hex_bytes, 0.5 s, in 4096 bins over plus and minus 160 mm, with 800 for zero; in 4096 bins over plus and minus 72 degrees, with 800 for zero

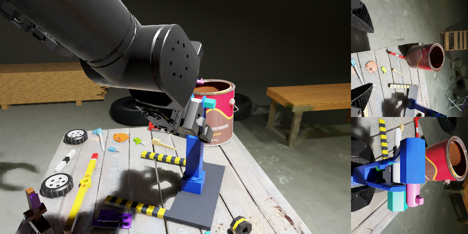R 50 305 551, 29 70 65, 91 1 -41, 37. L -322 173 889, 79 60 -6, -8 0 -100, 92. Camera 467, 0 41 91, 100 0 0

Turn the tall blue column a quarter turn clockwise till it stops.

8017FB7FF67880097AFE7800800800800800800000
